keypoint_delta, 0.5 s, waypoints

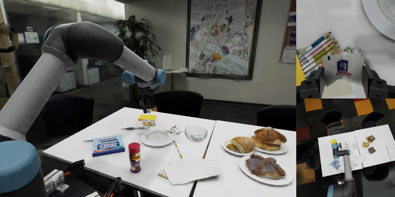R -19 388 1081, 6 99 11, -44 12 -89, 40. Camera 517, -1 28 96, 100 3 0

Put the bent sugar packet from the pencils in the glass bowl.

R694496400473508444508494515
